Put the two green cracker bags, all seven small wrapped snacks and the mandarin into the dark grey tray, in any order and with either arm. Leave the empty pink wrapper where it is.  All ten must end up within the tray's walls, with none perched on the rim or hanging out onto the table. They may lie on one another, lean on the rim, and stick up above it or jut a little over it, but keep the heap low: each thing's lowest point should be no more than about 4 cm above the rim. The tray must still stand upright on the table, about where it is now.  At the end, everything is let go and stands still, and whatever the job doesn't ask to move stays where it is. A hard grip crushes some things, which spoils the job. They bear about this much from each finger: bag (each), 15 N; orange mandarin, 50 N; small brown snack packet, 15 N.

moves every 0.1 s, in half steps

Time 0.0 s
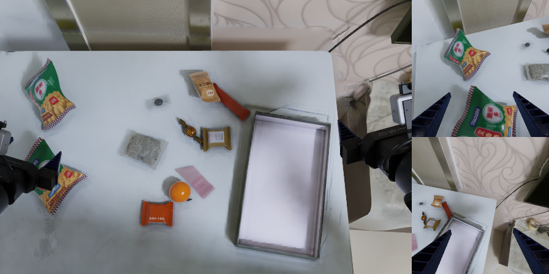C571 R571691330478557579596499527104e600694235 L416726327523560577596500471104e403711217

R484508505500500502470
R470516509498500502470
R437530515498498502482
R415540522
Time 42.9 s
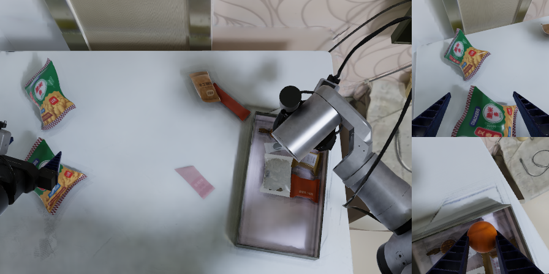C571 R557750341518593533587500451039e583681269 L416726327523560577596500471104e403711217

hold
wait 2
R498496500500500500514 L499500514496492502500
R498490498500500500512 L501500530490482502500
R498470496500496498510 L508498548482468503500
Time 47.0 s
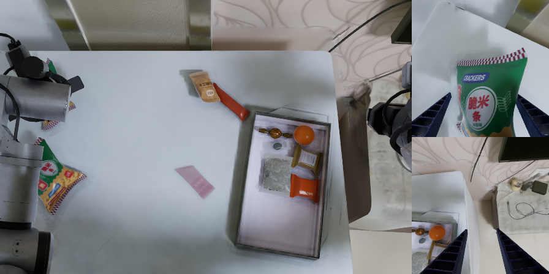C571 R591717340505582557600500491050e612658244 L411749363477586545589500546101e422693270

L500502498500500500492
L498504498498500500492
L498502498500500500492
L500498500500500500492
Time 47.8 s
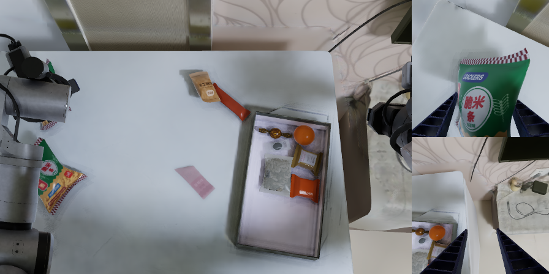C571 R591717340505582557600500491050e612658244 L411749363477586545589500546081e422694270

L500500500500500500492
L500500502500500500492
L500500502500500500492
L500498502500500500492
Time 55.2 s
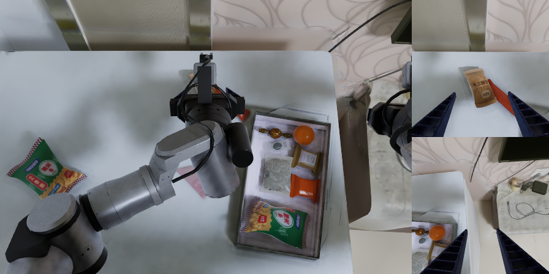C571 R591717340505582557600500491050e612658244 L501738363498563578600500503086e448687276

L495540526500500500492
L494554534500500500492
L491550530500498502492
L491536524500498502494e528484503
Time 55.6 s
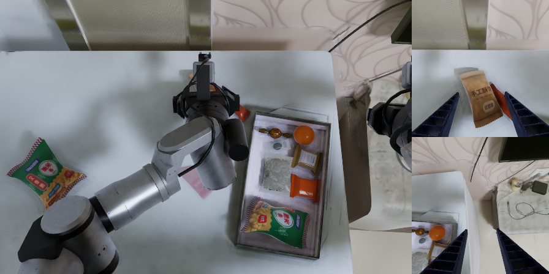C571 R591717340505582557600500491050e612658244 L501748369498563578600499503075e453687275

L495522516e520484505
L494508510
hold
hold
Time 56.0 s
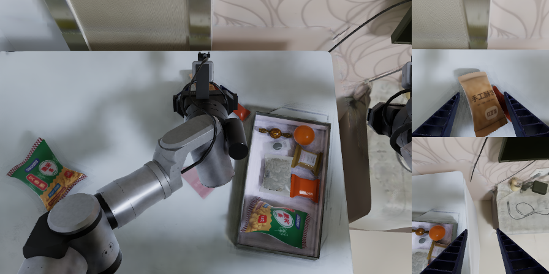C571 R591717340505582557600500491050e612658244 L500750370498563578600500503074e455686275

hold
L500500500500500500460
L500498500500500500460
L502498500500500500460
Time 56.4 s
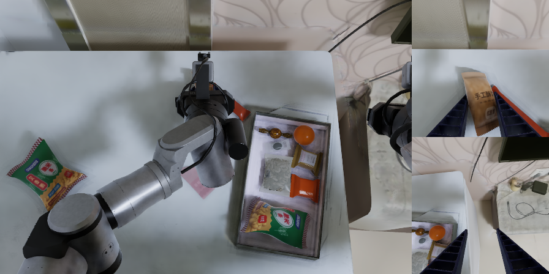C571 R591717340505582557600500491050e612658244 L500750370498563578600500503039e455686275

L500500502500500500460
L500500500500500500464
L500500500500500500465
L498500500500500500465
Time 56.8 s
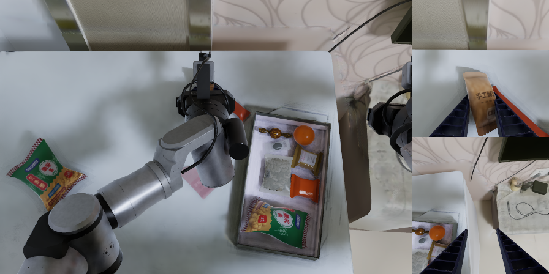C571 R591717340505582557600500491050e612658244 L501750370498563578600500503037e455686275

L498490502
L498478500
L523460485500508500490
L546448468500516500490
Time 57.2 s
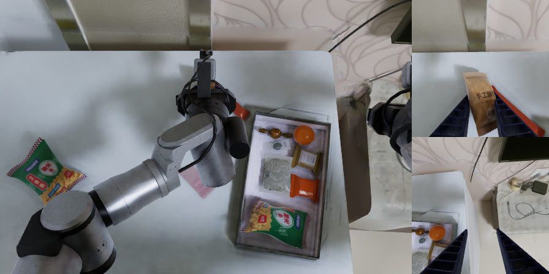C571 R591717340505582557600500491050e612658244 L502745368500563578600501500037e452685277

L581446442500528498490
L602450427500538498490
L614462415500544498490e486488509
L610468413500544500490e496484510
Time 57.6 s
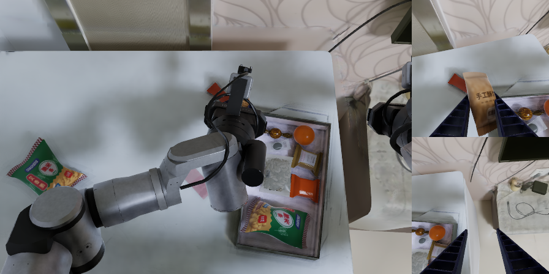C571 R591717340505582557600500491050e612658244 L523736353521563575596500473037e449684278

L604484421502540500490
L598502426502536498490
L564530449500524500490
L531548473500514500490
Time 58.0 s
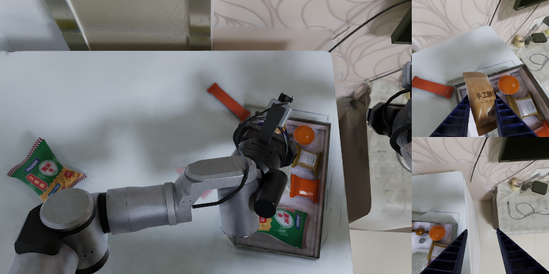C571 R591717340505582557600500491050e612658244 L539738341537562569588500453037e452684277

L506544492500506500490
L500532496
L502514498e504494502
L502506498e504490506
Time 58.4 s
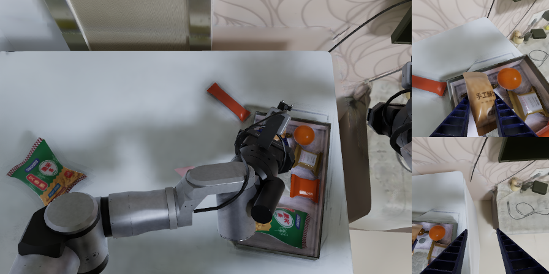C571 R591717340505582557600500491050e612658244 L540743340538563568587500451037e452686276

hold
hold
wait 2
R486504505502496500500 L494486494498500502522
R470510509502494500500 L489472485496500502522
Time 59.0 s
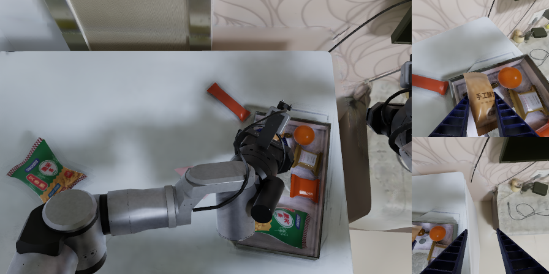C571 R589718341504582557600500493050e612659245 L538742339537564567587500452046e450684277

R437522515500486500500 L459456484492498504519
R415528520500480500500 L431452485488496507500
R393534525502470502500 L402454495486494507500
R385536527502464502500 L390460495484494507500
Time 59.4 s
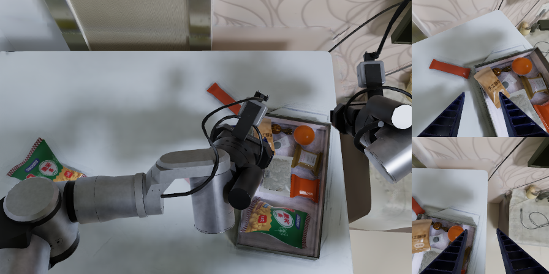C571 R571724345494581558599500510050e607666252 L522733337531572562589500455058e438678281

R381538528502462500500 L378466502486492507500
R380538530502462500500 L380470502488492505500
R381540528500462502500 L376474504488490505500
R385538529502460500500e438544545 L376476504490488504500e415492478
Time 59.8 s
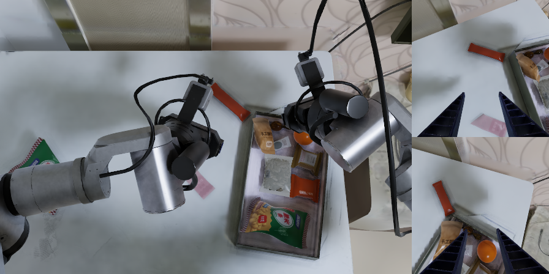C571 R546732351477581554592500539050e596674262 L495727338524579557592500461058e419672280

R385538529502462500500e432542545 L378476504496488502500e413498468
R383540529500466502500 L378478502496490500500
R395536527500472502500 L376476502500490500500
R409534524500480502500 L376476504504488498500
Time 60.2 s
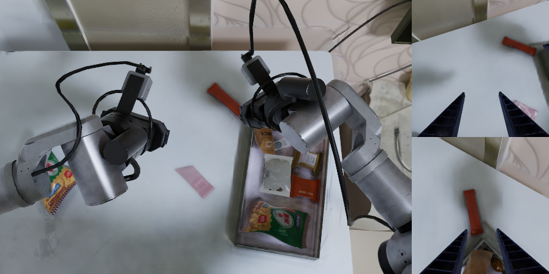C571 R523740357464580548580500559050e583681270 L469722339519580557595500469058e400669272

R441530521500488500500 L378478502504490498500
R465526516500494500500 L376478504506490498500e421486430
R488514509 L376476504510490498500e426484422
R494504502 L376478502510490496500
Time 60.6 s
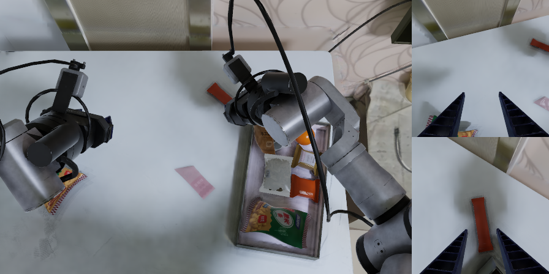C571 R517744359462580547578500563050e576682273 L443717341516576563597500476058e384664257

L376478504510490498500
L374480504508490498500
L388484503506492498500
L396488503506492500500
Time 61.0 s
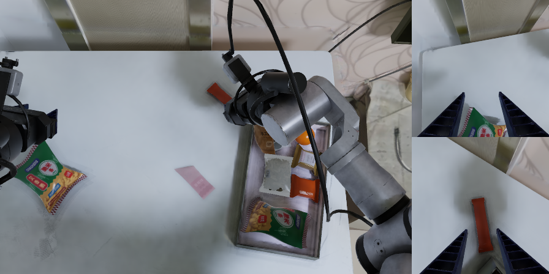C571 R517744359462580547578500563050e576682273 L419713342513572569598500482058e374654243

L434504501e486486463
L462516500e493506482
L488514499
L494506500
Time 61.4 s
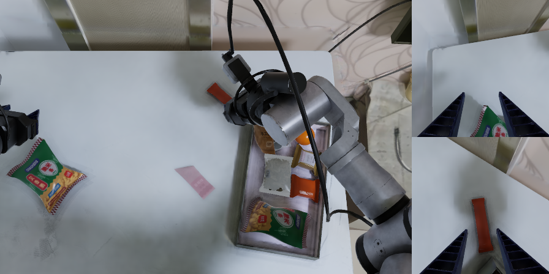C571 R517744360462580547578500563050e575682273 L412714342512571569599500483058e373652239

hold
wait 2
R496518504500502500500
R492534508500504500500
R487548511498506500500
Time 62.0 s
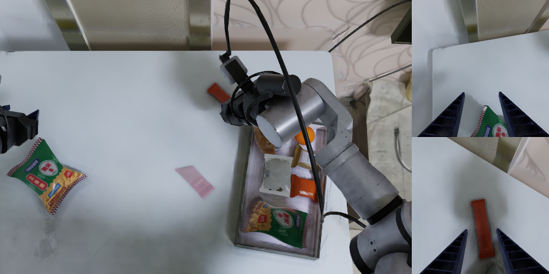C571 R516747361463580548579500562050e574683273 L412714342512571569599500483058e373652239

R489552520498508500500
R489538516
R496522510
R500510506
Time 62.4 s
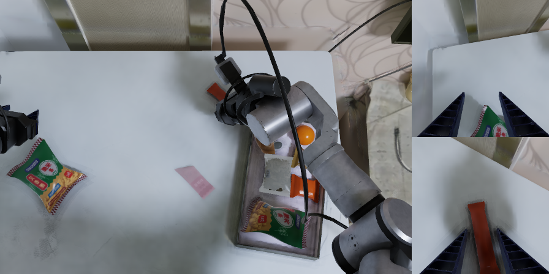C571 R513754364464580549581500559050e567685275 L412714342512571569599500483058e373652239

R500504500
R502504498
R502504496
R502504496
R502504496
R502504498
R502504498
R502504498500500500460
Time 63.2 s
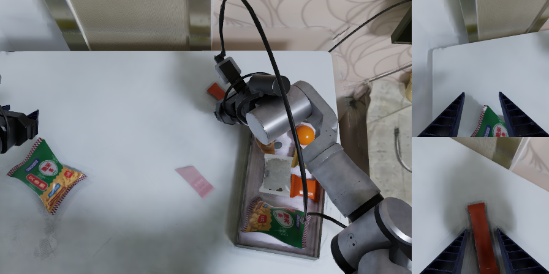C571 R513754364464580549581500559043e567685275 L412714342512571569599500483058e373652239

R502504498500500500460
R502504498500500500464
R502504498498500500474
R502504496498500500474
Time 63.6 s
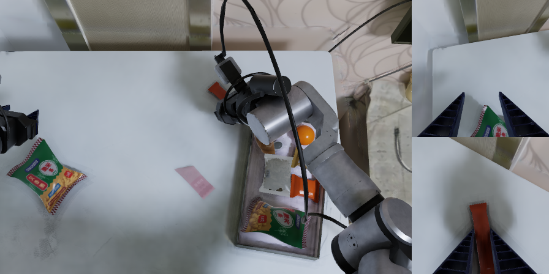C571 R513754364464580549580500559027e567685275 L412714342512571569599500483058e373652239

R502504498498500500474
R502504498
R502504498
R502504498
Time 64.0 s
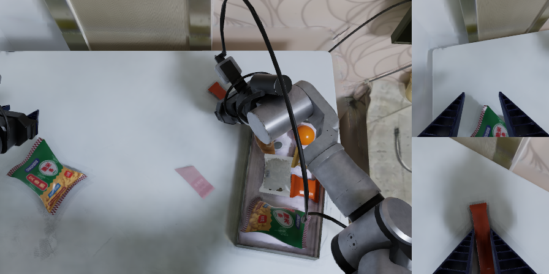C571 R513754364464580548580501560027e567685275 L412714342512571569599500483058e373652239

R502504498
R502504498
R502504498
R502504498
R502504498
R500492500
R496482504
R491452514502504500490
R485426521502508500490
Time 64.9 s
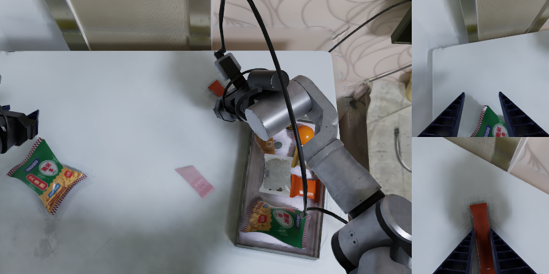C571 R513750365466581548582501557027e568683276 L412714342512571569599500483058e373652239

R502418500504518500490
R523426475504528500490
R549452436502542500490
R560466413502552500490
